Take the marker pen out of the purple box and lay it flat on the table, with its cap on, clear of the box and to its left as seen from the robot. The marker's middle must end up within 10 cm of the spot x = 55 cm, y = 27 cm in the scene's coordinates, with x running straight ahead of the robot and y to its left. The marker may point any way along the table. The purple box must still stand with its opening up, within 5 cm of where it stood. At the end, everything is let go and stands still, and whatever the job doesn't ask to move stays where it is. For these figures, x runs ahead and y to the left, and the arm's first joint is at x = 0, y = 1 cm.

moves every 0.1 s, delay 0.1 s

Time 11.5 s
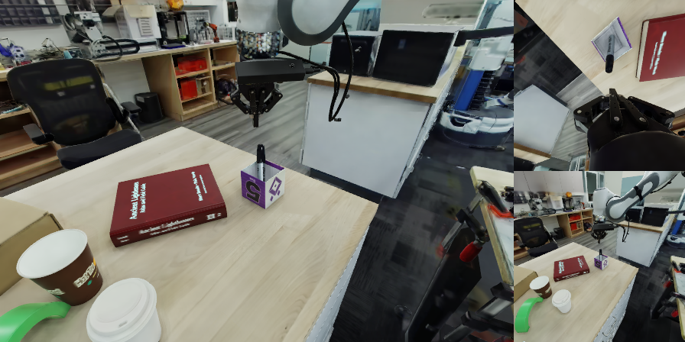C534 R496560397496598519402499480000e606452353

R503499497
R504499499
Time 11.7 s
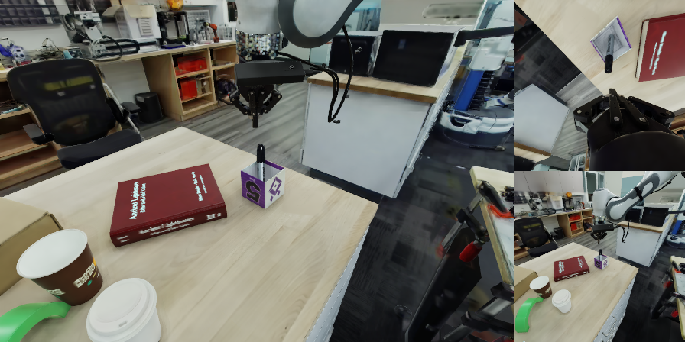C534 R496560396496598519402499480000e606452353

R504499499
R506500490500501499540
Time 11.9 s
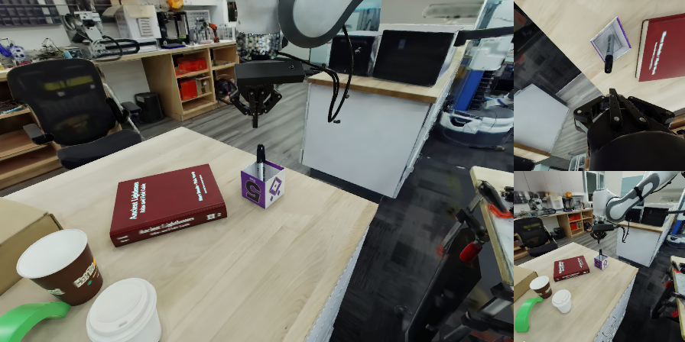C534 R496560396496598519402499480000e606452353

R508501480501501499540
R510505467505505500540
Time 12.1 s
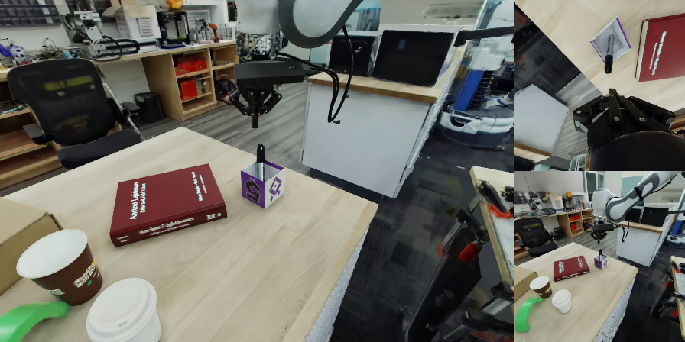C534 R496561394496598519402499481017e606452352

R513506458510508500540
R516508461515512500540
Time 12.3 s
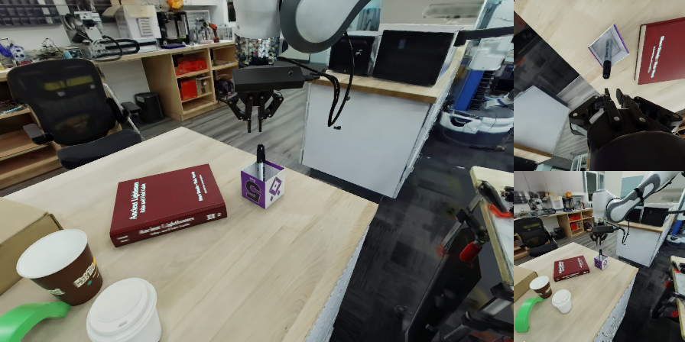C534 R496563387497597523401500486037e605451349

R518509468519514500540
R517510482519514501540
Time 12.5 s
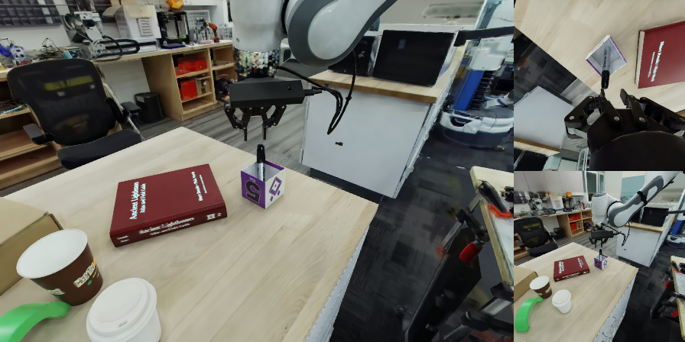C534 R496565383498595530400501491051e604450346

R516512493518514501537
R515517505513511501527
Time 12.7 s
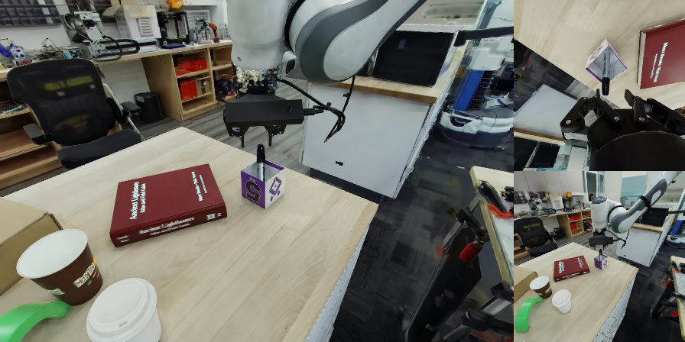C534 R497568380499592539400500498070e602450342

R514522513509508500518
R511521515505505499508
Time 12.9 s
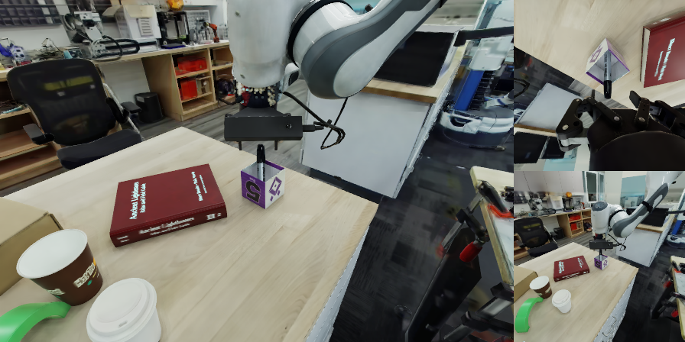C534 R499571381501589545400500503088e600451340

R507518513503502499500
R503513508
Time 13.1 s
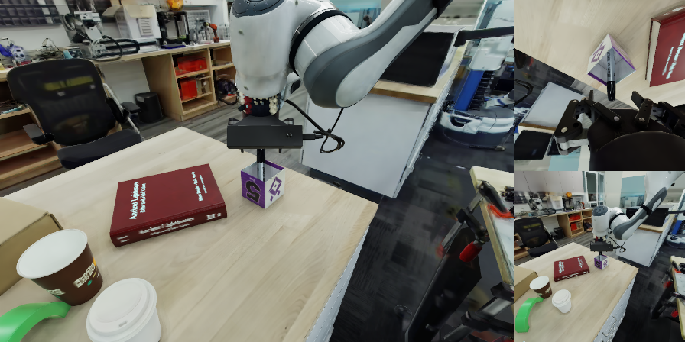C534 R501574383502589546400501504088e599452341

R500508505
R499504503
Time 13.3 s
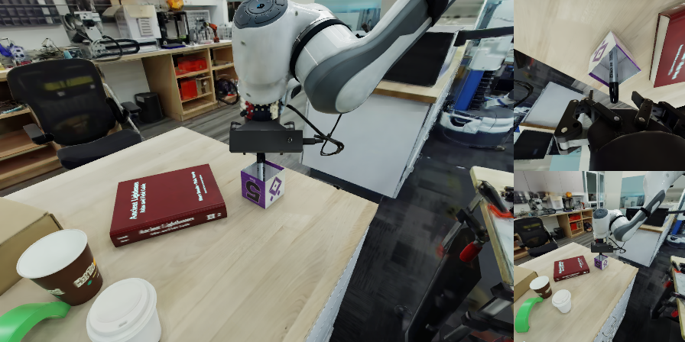C534 R501575384503589546400501504088e599452341

R498503502
R498502502500500500460
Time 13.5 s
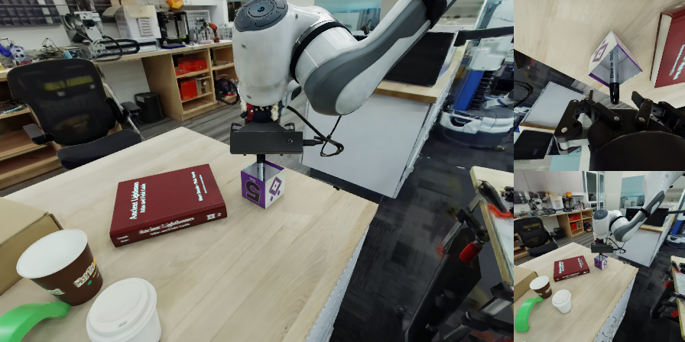C534 R501576384502589546400501504088e599452341

R498502501500500500460
R498502501500500500460
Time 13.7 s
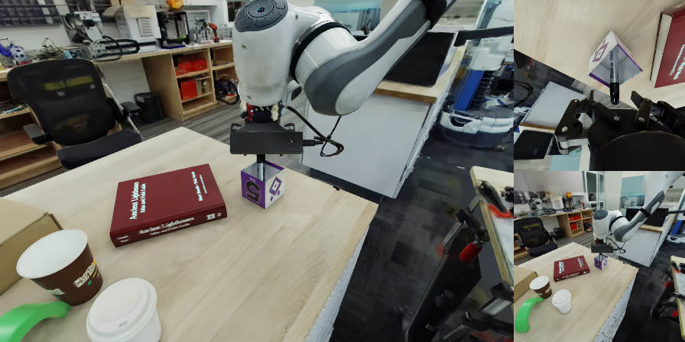C534 R501576384503589546400501504075e599452341

R498501501500500500460
R498501501500500500460
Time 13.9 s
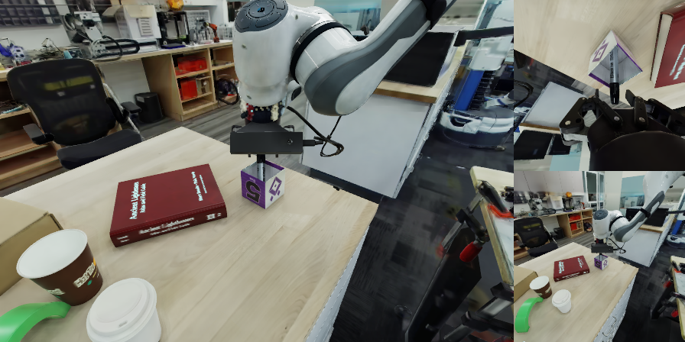C534 R501576384503589546400501504049e599452341

R498501501500500500460
R498501501500500500460
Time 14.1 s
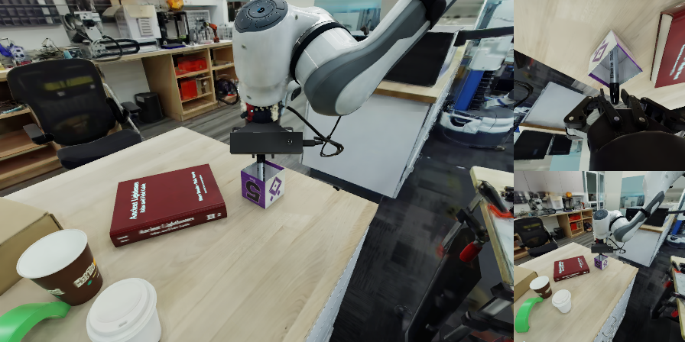C534 R501576384502589546400500504029e598453341

R499501501500500500467
R500501501500500500477
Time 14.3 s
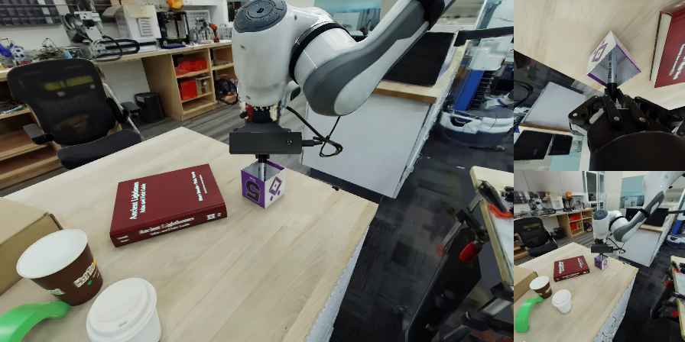C534 R501576384502589546400500505022e598453341

R500501500500500500479
R500500500500500500479
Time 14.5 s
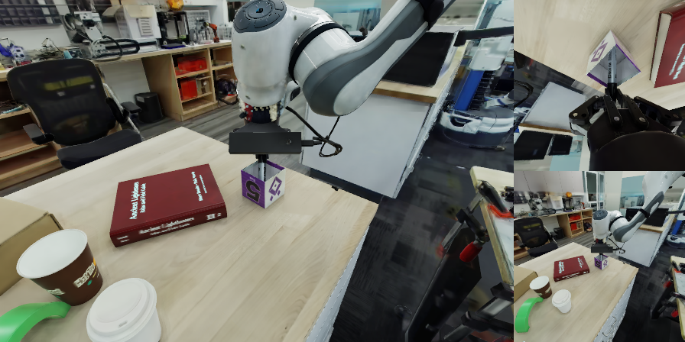C534 R501576384502589546400500505022e598453341

R500500500500500500479
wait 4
R501492502
R501484504498500500490
R502471509493500500490
R504460513488500500490
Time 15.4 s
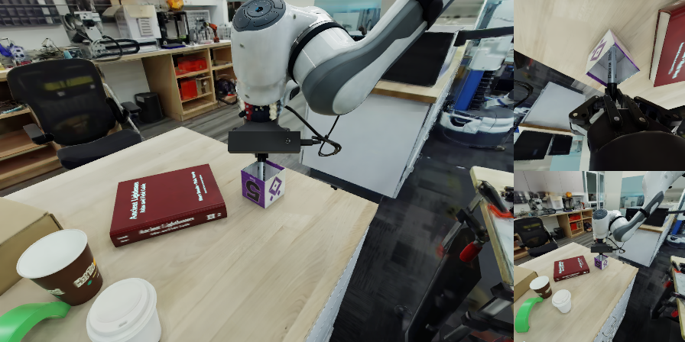C534 R500574386502590544400500505022e599452342

R506455516482499500490
R507454516479499500490
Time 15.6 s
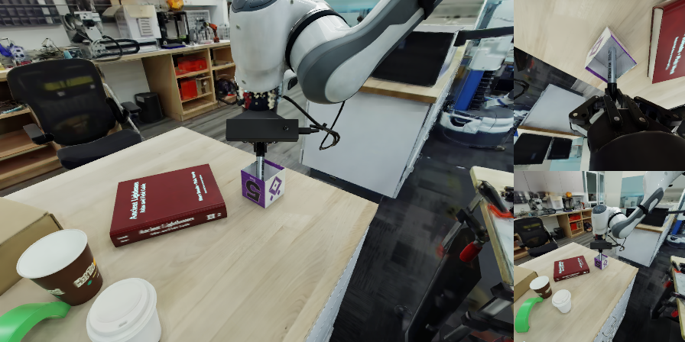C534 R499569388502592539400499506022e601451343

R508462511479498499490
R508471506481498499490
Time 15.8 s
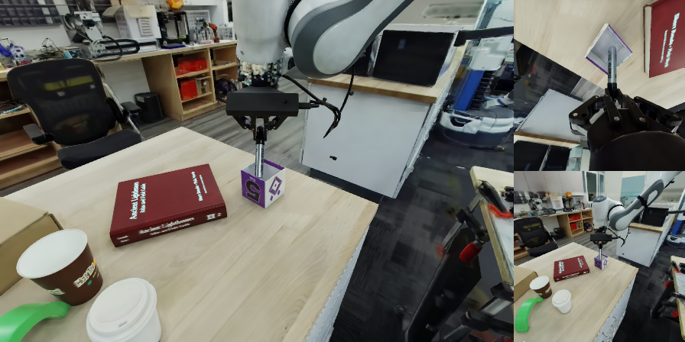C534 R500563392501596529400499506022e604450346

R507480500483498499490
R505485496485498498490
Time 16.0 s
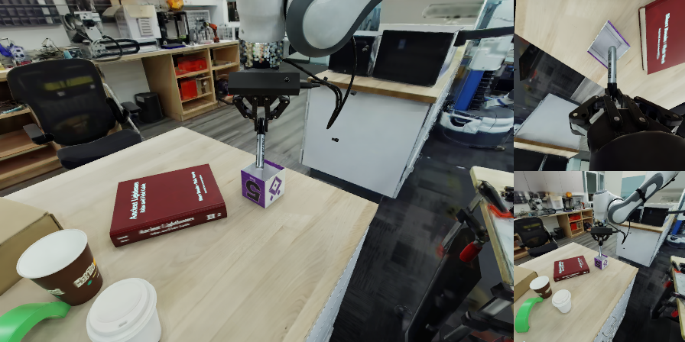C534 R500560394500598522400499506022e606449348

R504490493489498498490
R502493492492498498490
